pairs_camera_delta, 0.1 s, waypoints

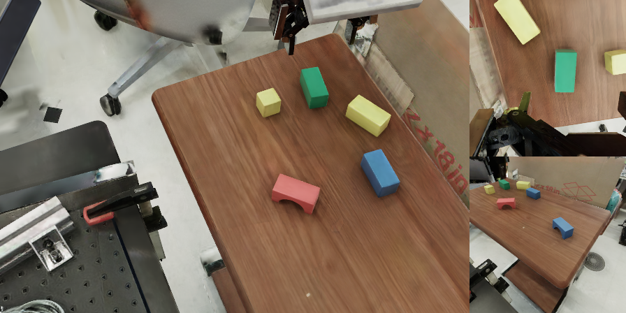R 123 -161 853, 0 55 83, -97 19 -12, 87. Camera 725, 0 -55 -83

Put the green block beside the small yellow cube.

position x=+2 y=-1 z=+1 rotation rx=+0.4 ry=+0.0 rz=-0.1 grip=+1
